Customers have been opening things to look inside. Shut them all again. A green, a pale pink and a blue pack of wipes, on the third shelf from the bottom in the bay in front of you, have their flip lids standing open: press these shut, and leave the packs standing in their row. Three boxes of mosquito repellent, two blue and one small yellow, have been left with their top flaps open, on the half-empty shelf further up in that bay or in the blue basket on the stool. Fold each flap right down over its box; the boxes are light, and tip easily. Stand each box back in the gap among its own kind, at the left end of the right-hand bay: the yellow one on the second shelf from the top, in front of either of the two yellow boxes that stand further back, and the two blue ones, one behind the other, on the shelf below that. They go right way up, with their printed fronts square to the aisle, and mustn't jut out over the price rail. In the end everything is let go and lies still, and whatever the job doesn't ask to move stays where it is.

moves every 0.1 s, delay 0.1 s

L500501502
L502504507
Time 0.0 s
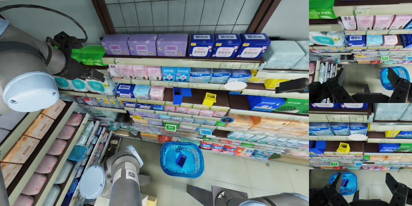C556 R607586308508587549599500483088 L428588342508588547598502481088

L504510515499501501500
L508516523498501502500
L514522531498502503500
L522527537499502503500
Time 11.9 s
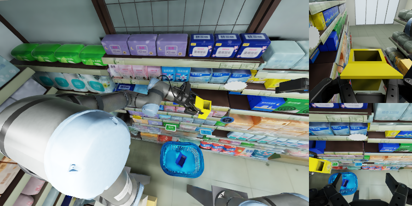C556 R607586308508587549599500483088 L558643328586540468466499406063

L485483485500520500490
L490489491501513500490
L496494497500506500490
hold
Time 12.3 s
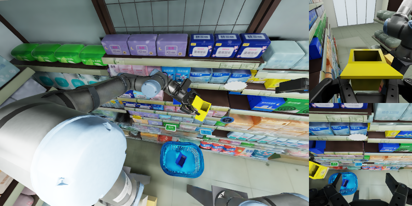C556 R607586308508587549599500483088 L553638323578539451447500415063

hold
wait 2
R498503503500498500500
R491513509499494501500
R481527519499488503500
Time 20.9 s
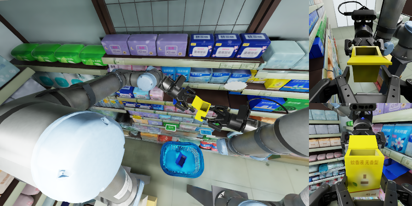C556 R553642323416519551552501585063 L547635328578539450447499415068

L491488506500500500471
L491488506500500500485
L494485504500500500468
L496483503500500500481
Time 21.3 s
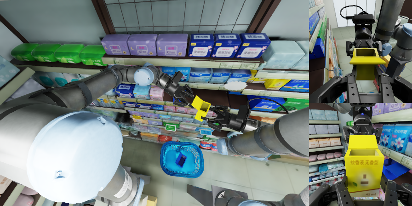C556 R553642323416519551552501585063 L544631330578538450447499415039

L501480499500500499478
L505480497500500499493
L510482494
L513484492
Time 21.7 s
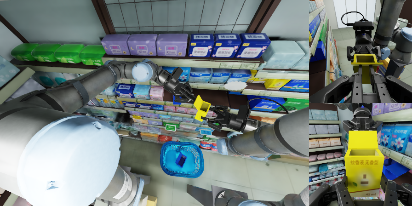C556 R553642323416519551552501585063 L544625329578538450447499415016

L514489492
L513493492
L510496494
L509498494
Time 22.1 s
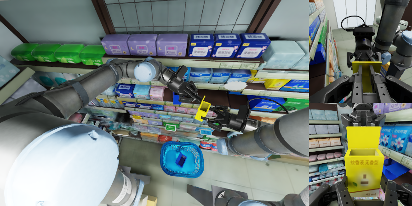C556 R553642323416519551552501585063 L549621327578538450447499415016

L508499494
L509499494
L507499495
L506500496
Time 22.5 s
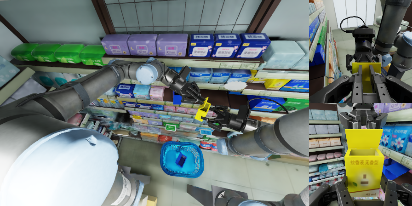C556 R553642323416519551552501585063 L551621325578538450447499415016

L505501496
L506501496
L506501496
L505502496
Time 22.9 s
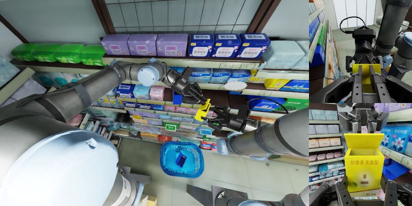C556 R553642323416519551552501585063 L553621324578538450447499415016

L504502497
L503502497
L503502498
L503502498
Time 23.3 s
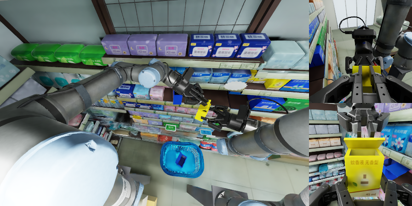C556 R553642323416519551552501585063 L554622323578538450447499415016

L503502498
L503502498
L503502498
L503502498
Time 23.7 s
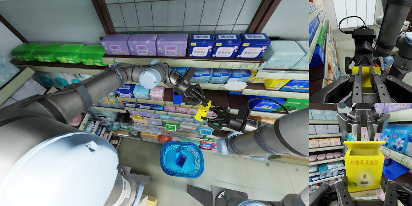C556 R553642323416519551552501585063 L555622323578538450447499415016

L502502498
L502502498
L503502498
L503502498
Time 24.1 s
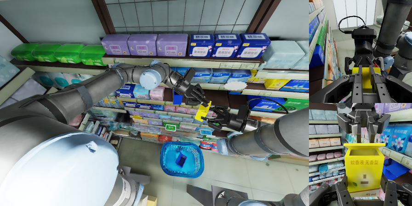C556 R553642323416519551552501585063 L556622322578538450447499415016

L503503498
L503502498
L503502498
L502501498
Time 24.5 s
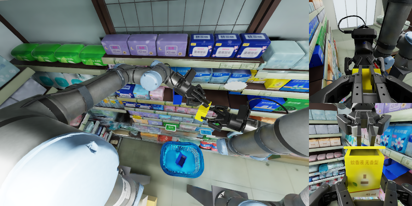C556 R553642323416519551552501585063 L556623322578538450447499415016

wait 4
L500501500
L500502500
L500503500
L500503500
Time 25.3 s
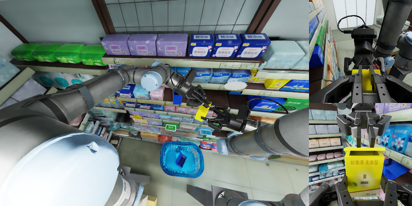C556 R553642323416519551552501585063 L557623321578538450447499415016

L500502500
hold
L500502500
L500502500
L500503500
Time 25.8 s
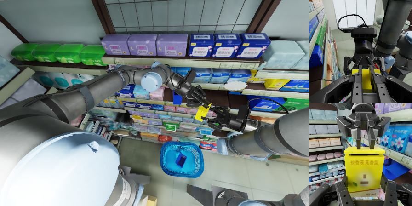C556 R553642323416519551552501585063 L557624321578538450447499415016

hold
L500502500
L500502500
L500502500
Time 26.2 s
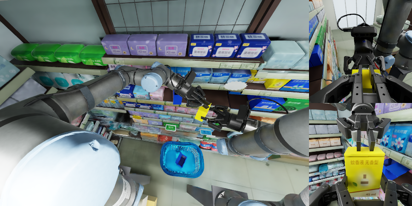C556 R553642323416519551552501585063 L557625321578538450447499415016

L500502500
L500502500
L500500500
hold
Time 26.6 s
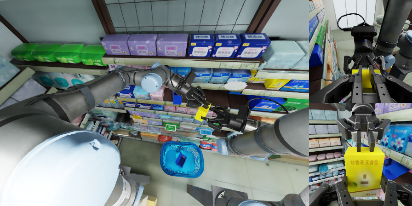C556 R553642323416519551552501585063 L557625322578538450447499415016

L500499500
hold
L491486507500496500506
L482474513500492500506
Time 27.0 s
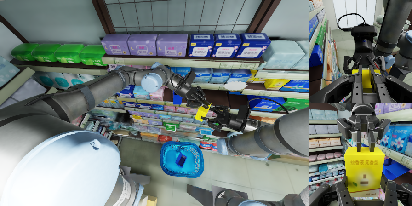C556 R553642323416519551552501585063 L557625322578537450447499415016

L474469519501486500517
L475475519501483501512
L476479519501480501522
L477479519500480501512
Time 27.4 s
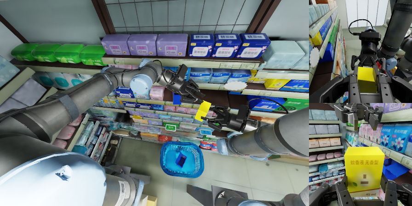C556 R553642323416519551552501585063 L549616328585538465462499407033

L476479519500480501521
L475479520501481501513
L475479519501481501521
L476480519501481501512
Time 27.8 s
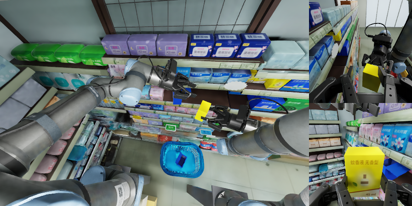C556 R553642323416519551552501585063 L540609334591539486486499401054

L476480519500480501522
L475480520501480501512
L475480520501480500522
L475480519501480500512
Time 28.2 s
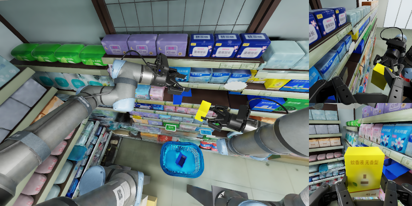C556 R553642323416519551552501585063 L532602341591540509510500401077

L484487512500487500510
L492494505500494501500
hold
hold
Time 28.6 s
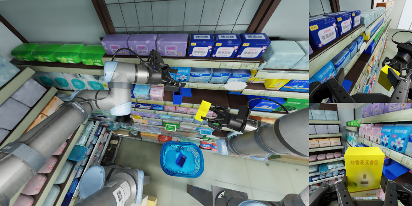C556 R553642323416519551552501585063 L527598345589541522524500403088

hold
hold
hold
hold
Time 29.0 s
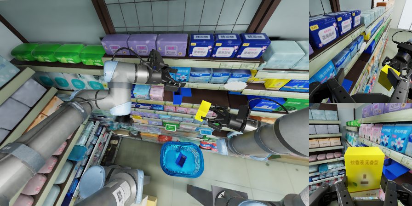C556 R553642323416519551552501585063 L527598345589541522524500403088

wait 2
R505501505500502500490
R518503517499509499490
R540505534498518498490
R563507547498528497490
R585506554498535497490
R603504552499540497490
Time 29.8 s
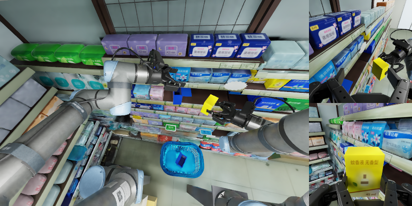C556 R569643335431522569571501570063 L527598345589541522524500403088

R619502545499543498490
R627499533500544499490
R628496519500543500490
R620493505501540501490
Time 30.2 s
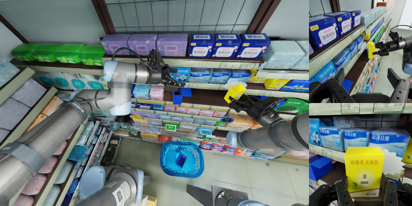C556 R610644350476524594597499525063 L527598345589541522524500403088

R605493495502535501490
R582492490502527501490
R552496491502517500490
R524498495500508500490
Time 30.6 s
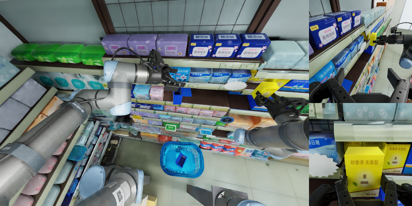C556 R645641349515522596599500485063 L527598345589541522524500403088

R506499499
hold
hold
hold
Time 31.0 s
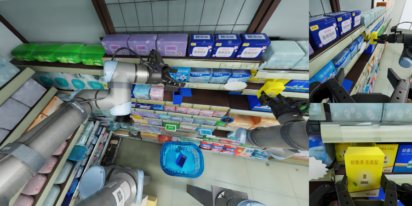C556 R649641348519522596598500480063 L527598345589541522524500403088

R500501505501500500490
R500503511
R501503516
R502502516
R502501511
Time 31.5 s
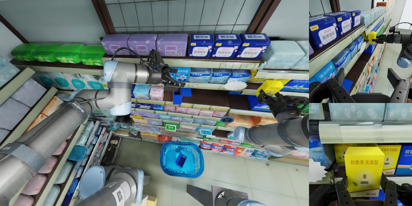C556 R649641352519521596598500480063 L527598345589541522524500403088

R501501510
R501501509
R502501512
R502502507
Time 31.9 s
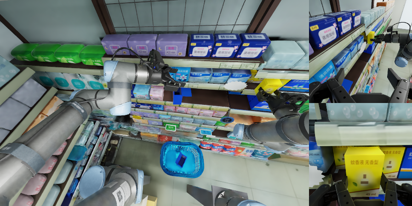C556 R650641356519521596598500480063 L527598345589541522524500403088

R501502507
R501502506
R501501508
R502501507
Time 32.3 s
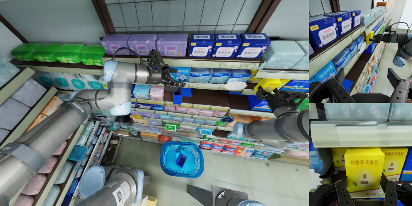C556 R650641358519521596598500480063 L527598345589541522524500403088

R501501506
R501502505
R501502505
R501502505
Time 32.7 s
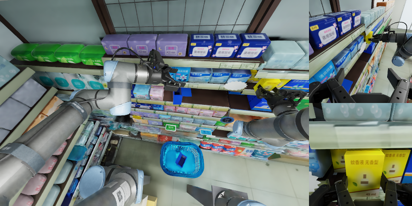C556 R650641360519521596598500480063 L527598345589541522524500403088

R501502505
R501502504
R501502504
R500502504
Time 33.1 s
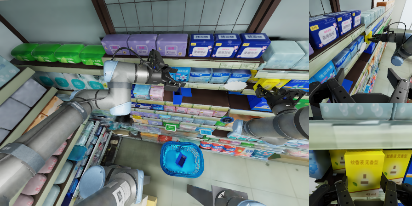C556 R651641361519521596598500480063 L527598345589541522524500403088

R500502503
R500502503
R501502503
R501502504
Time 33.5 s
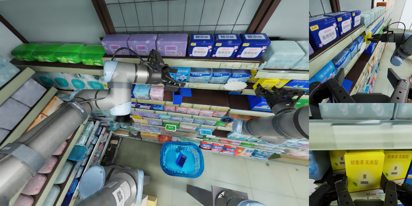C556 R651642362519521596598500480063 L527598345589541522524500403088

R501502503
R501502503
R501502503
R501502503
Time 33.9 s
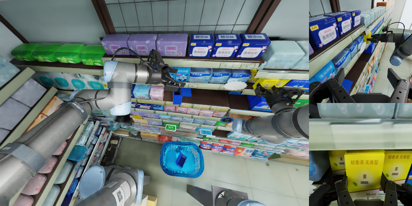C556 R651642363519521596598500480063 L527598345589541522524500403088

R500502503
R500502503
R500501503
hold
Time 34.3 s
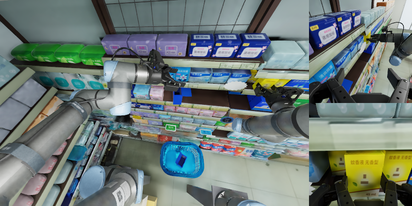C556 R651642364519521596598500480063 L527598345589541522524500403088

hold
hold
hold
R500501500500500500514
R500501500500500500514
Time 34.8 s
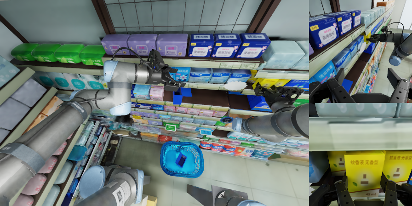C556 R651642365519521596598500480063 L527598345589541522524500403088

R500500500500500500514
R500500500500500500509
hold
hold
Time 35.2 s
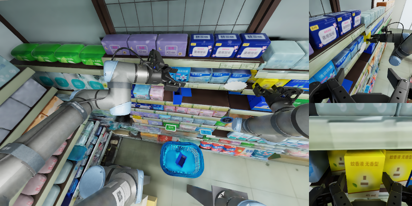C556 R651642365519521596598500480076 L527598345589541522524500403088

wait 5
R499501496
R498501492
R498502489
R498501488
R499501488
R498501488
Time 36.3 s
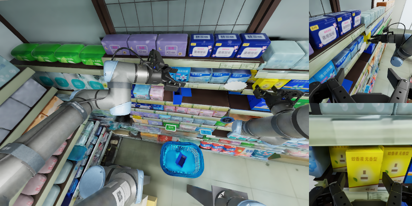C556 R651643361519521596598500480076 L527598345589541522524500403088

R499505492500500500480
R499510495500499500480
R501514497500499500460
R501516497500500500477
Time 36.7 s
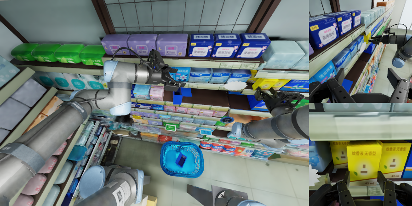C556 R650645359519521596598500481057 L527598345589541522524500403088

R502510503500500500480
R502505508
R502501512
R502501512
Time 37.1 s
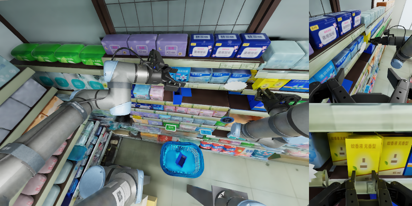C556 R651648360519520596598500481035 L527598345589541522524500403088

R502502512
R503501512
R502502508
R501501504
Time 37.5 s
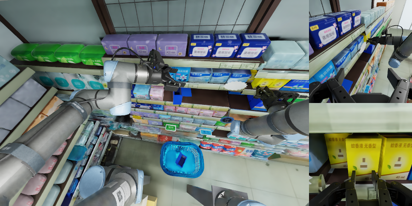C556 R652648364519520596598500481035 L527598345589541522524500403088

R496489483498500500495
R493475465497500501495
R492464456493500501480
R493463461490500502484
